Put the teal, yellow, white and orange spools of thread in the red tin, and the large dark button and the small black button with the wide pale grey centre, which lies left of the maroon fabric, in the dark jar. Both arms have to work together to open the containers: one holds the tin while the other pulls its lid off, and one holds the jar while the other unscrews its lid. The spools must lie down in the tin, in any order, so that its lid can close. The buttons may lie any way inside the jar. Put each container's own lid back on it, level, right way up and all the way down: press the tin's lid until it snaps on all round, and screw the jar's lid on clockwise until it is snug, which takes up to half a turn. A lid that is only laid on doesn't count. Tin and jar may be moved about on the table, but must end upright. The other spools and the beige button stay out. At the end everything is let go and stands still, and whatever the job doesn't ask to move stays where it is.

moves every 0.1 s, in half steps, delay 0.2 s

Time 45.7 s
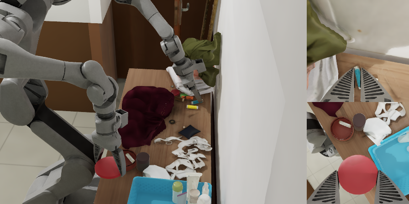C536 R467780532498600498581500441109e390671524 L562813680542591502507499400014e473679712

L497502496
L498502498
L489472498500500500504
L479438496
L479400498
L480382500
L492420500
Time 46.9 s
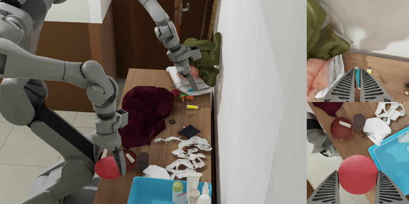C536 R467780532498600498581500441109e390671524 L556795679542591502506500400013e470665721

L504494501
L502496502
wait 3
L494500469500508500500e502500491
L473500387500530500500e507500460
L427504286502560500500e512500421
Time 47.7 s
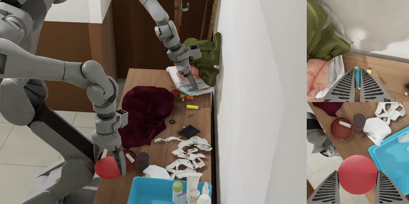C536 R467780532498600498581500441109e390671524 L556793678542591502506499400013e470665719

L363512202504584501500e509504386
L395514306504556501500e504506422
L351522302505562503500e496510413
L276516237502588502500e486512383
L319518314501564504500e488510415
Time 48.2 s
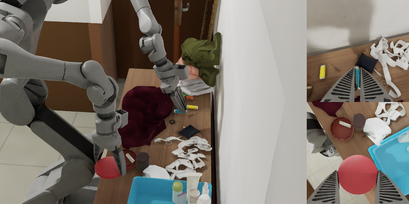C536 R467780532498600498581500441109e390671524 L537792629540590483460500408013e471665702

L306520353503560504500e481514420
L259508331502572502500e470516404
L317512390501550504500e477512433
L358512435502538502500e481510451
L386504446500532500500e482508461
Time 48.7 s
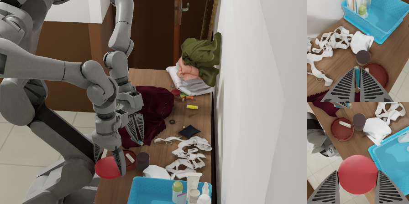C536 R467780532498600498581500441109e390671524 L487793581522590464416499446012e467667680

L423508472500520502500e489506476
L477508498502506500500
L492506501
L494506503
L496504503
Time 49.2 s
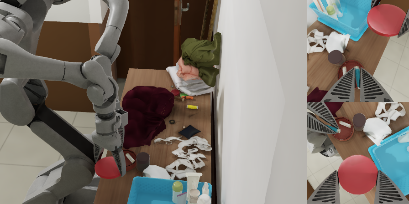C536 R467780532498600498581500441109e390671524 L469793572516590460408499460012e464668673

L496504503
L496504503
L498504502
hold
hold
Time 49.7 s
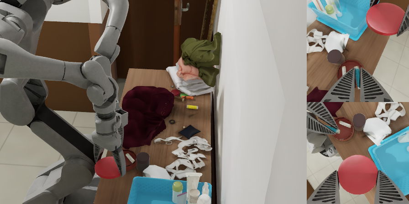C536 R467780532498600498581500441109e390671524 L469794573516591461408499461012e464668673

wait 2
L504528491
L509556482
L506568479
L501550484
L496532491
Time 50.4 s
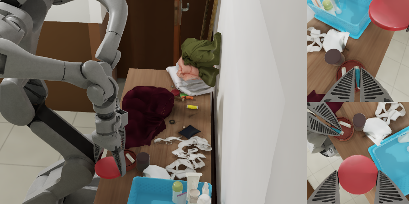C536 R467780532498600498581500441108e390671524 L471801571516591461408500461012e463672670

L499518492
L499512494
L501506494e505516507
L501502496e506516509
L502502502500498502514
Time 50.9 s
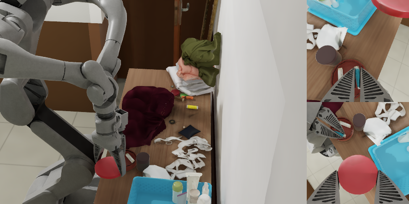C536 R467780532498600498581500441108e390671524 L470808570516591461408499462012e462678668

L504500501500500500509
hold
hold
hold
hold
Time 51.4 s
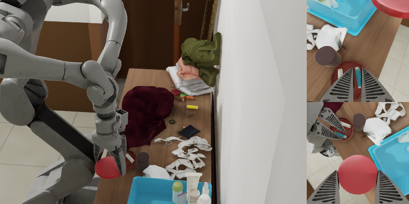C536 R467780532498600498581500441108e390671524 L471809570516591461408499462021e463679669

L500484498
L500470500
L494434513500498500534
L487404529500498500534
L498436521500500500518
L508480511
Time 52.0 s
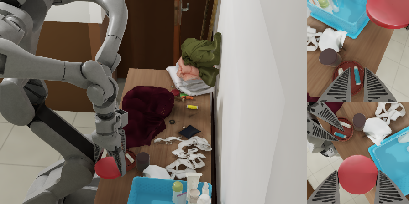C536 R467780532498600498581500441108e390671524 L468799571515591460408498461044e464675671

L503498506
hold
hold
hold
hold
hold
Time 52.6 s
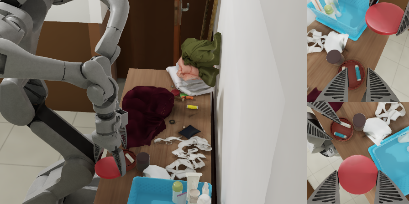C536 R467780532498600498581500441108e390671524 L469794572515590460408499462054e465670675

hold
L519502513502496500500e501498506
L571504544504482497500e511492524
L639506588503466495500e520486553
L696502632501452496500e528480582
L724494676501440496500e528478605
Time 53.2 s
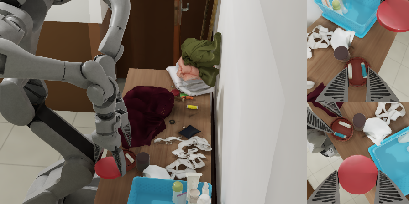C536 R467780532498600498581500441108e390671524 L477795580518591464411500454054e466669679

L727488712499432496500e520476618
L712484739497428496500e511476626
L680480747495428497500e501480626
L640480736495432497500e491486618
L601486711495442497500e485490603
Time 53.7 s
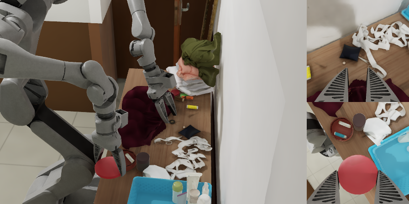C536 R467780532498600498581500441108e390671524 L528796631535592481448502414054e471664704

L565490665496456499500e484494578
L537492599496472499500e489496549
L520494541498488498500e494498521
L508496511
L504498501
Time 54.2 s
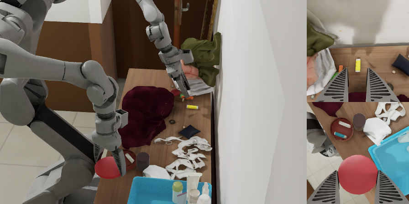C536 R467780532498600498581500441108e390671524 L546794671541591493484499401054e469662724

hold
hold
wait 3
L507522495500504498477
L512542490500508500477
L508546490500508500492
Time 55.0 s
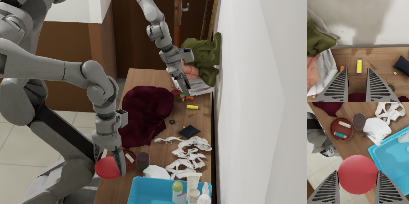C536 R467780532498600498581500441108e390671524 L547795671541591492485499401047e469663725

L504542497502506500500
L504536499
L506528499
L506524499
L504520499
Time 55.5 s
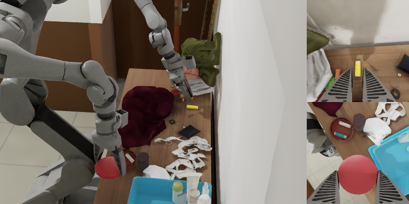C536 R467780532498600498581500441108e390671524 L549803670541591491481498402030e471668721

L504516499
L504514499
L504516499
L504516499
L504512499
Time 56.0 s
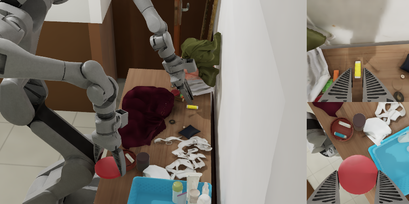C536 R467780532498600498581500441108e390671524 L550807669541591491481499402030e472671719

L502506500
hold
hold
hold
hold
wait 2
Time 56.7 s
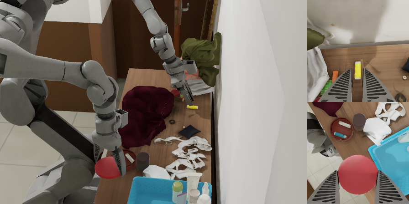C536 R467780532498600498581500441108e390671524 L551808669541591491481499402030e472672718

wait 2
L504504499
L508508499
L510508500
L504506499
L498508500
L498510500
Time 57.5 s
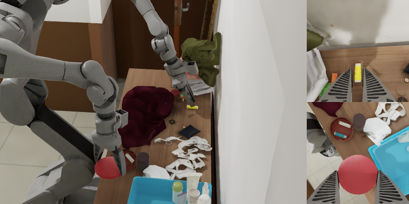C536 R467780532498600498581500441108e390671524 L553810669542590491481499402030e472673717

L498512500
L498512500
L500512500
L502508500
L502504500
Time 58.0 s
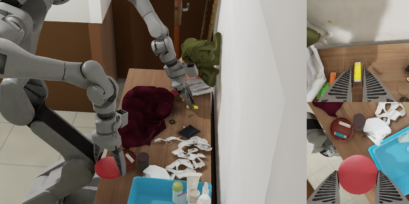C536 R467780532498600498581500441108e390671524 L552812669541591491480499402030e473675716

L502502502
L502502502
L502504502
L502504502
L502504502
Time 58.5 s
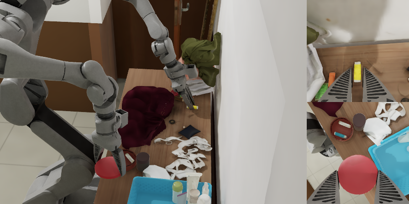C536 R467780532498600498581500441108e390671524 L552814669541591491480499402030e473676716

L502504502
L500500500
L500500500
hold
hold
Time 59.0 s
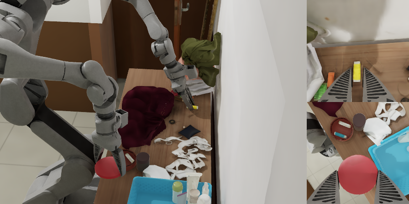C536 R467780532498600498581500441108e390671524 L552814669541591490480499402030e473676715

L500500502500500500480
L500500502500500500480
L500500502500500500493
L500500502500500500494
L500500502500500500494
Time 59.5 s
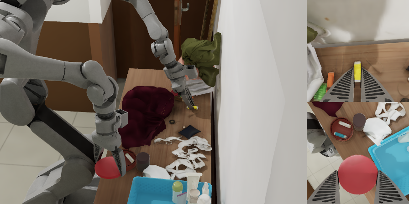C536 R467780532498600498581500441108e390671524 L552814668541591490480499402018e473675716

L500500502500500500494
L490468502500500500504
L480436504
L479400506
L475386507
L484426503
L498470500
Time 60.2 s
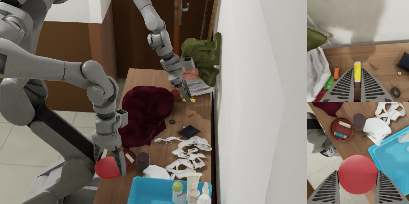C536 R467780532498600498581500441108e390671524 L547801669541591491480499402018e471668722

L498494500
L496498499
L496498499
hold
hold
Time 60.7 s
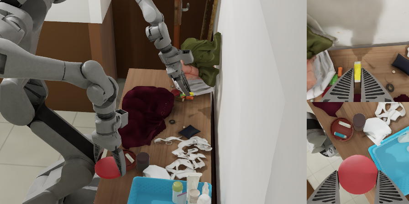C536 R467780532498600498581500441108e390671524 L547795670542590490480499402018e468663725

hold
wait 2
L494498477500506500500e504498487
L474496413502518500500e508498458
L439494328502536500500e516498420
L389502266504552499500e513500386
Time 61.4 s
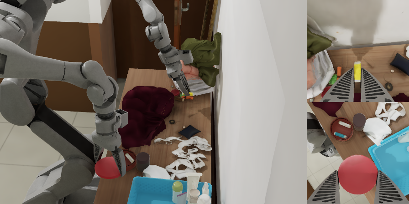C536 R467780532498600498581500441108e390671524 L546794666542590490477499403018e469662722

L335510236504564499500e505504365
L289512232502568500500e493508355
L361512347502540500500e492508412
L353512367500538502500e484510415
L312506344498546502500e475512401
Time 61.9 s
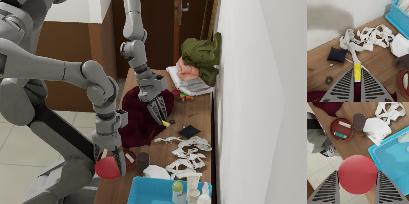C536 R467780532498600498581500441108e390671524 L512793610533590473437500422018e470662695

L294506353498548502500e470514404
L363510420500532500500e478512439
L442508470500514500500e491506473
L486504492
L497502494
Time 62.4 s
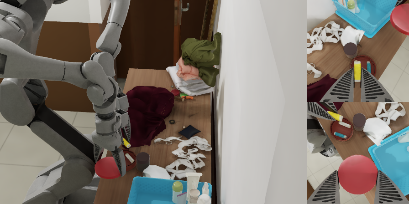C536 R467780532498600498581500441108e390671524 L475794582522591464416499445018e465664678

L499502494
L499502496
hold
hold
hold
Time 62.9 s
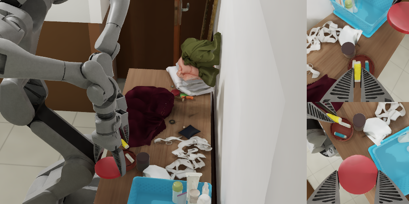C536 R467780532498600498581500441108e390671524 L474794582522591464416499446018e465664676

L504528489
L510556480
L508568478
L502554487
L497538494
L498522498
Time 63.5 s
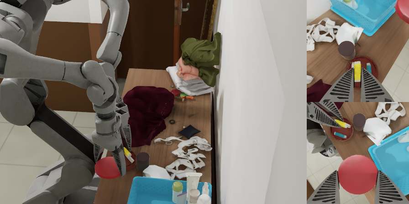C536 R467780532498600498581500441108e390671524 L477804579522591464416499446018e464671672

L500514498
L500508500
L500504500
L500502500500500500514
L500502500500500500508
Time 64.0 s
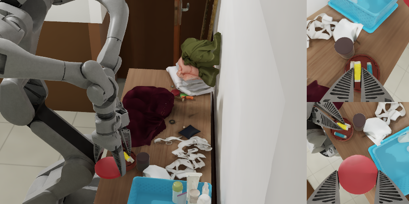C536 R467780532498600498581500441108e390671524 L476809578522591464416499446018e464674671

hold
hold
hold
hold
L500484500
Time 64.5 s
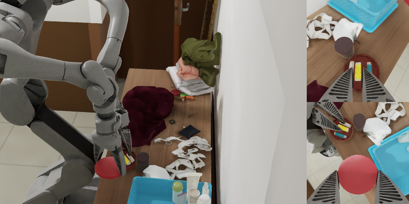C536 R467780532498600498581500441108e390671524 L476809578522591464416499446026e464674671

L500468500
L494430513500498500529
L487404531502498500529
L497436525502500500515
L505478513
L501496508
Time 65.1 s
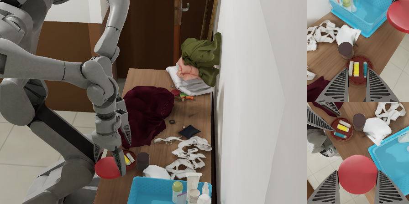C536 R467780532498600498581500441108e390671524 L474796580522590463416498446052e464666675

L497500507
L497500507
L497500505
L499498504
hold
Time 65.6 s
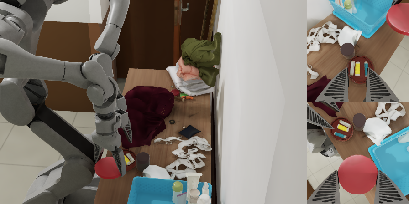C536 R467780532498600498581500441108e390671524 L474794581522591464416499446053e465664676

hold
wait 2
L521502514502496498500e503498507
L575506553504486497500e509490529
L643508610505470495500e517480558
L693498663505458493500e522472587
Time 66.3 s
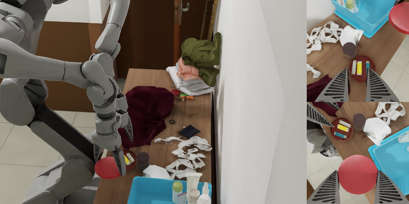C536 R467780532498600498581500441108e390671524 L478795584523591465417500444053e465663679

L714488708501448494500e519466612
L708482742499440494500e512466628
L683474759497438496500e501470636
L640476759492438500500e489476636
L600482742490442500500e479482628
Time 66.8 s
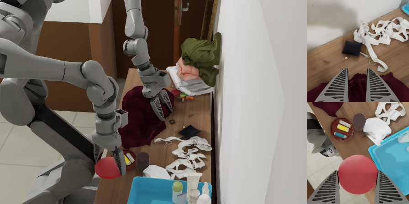C536 R467780532498600498581500441108e390671524 L524796635538591483447506415053e469657702

L562488700489452498500e474490609
L533494646490464500500e475496584
L517494582492478500500e483498550
L510496531496490499500e492498520
L507496503
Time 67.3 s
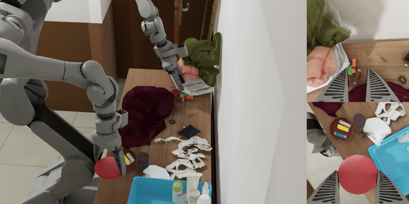C536 R467780532498600498581500441108e390671524 L541794686541591495486501401053e465654728

L504498497
L504498497
L504498497
L504498499
hold
hold
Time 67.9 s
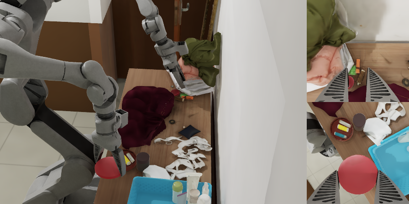C536 R467780532498600498581500441108e390671524 L542794689541591495489500401053e464654731

hold
hold
L506524499500492500470
L510544498500484500470
L503544504500488500488
L501538504
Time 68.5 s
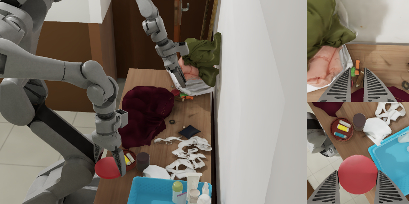C536 R467780532498600498581500441108e390671524 L543796688542591496493499400028e465656730

L505534503
L506530501
L506524499502498502500
L504520499
L500520502
